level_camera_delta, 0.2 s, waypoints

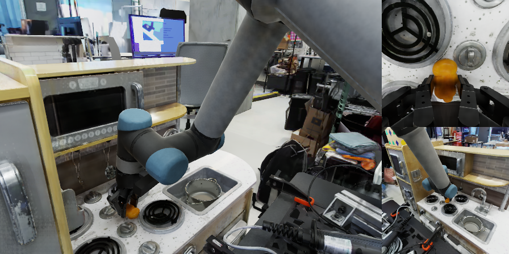R -163 463 543, -15 98 14, -54 4 -84, 35. Camera 499, 1 36 93, 100 -4 0

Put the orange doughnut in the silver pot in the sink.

R531452511501499500465
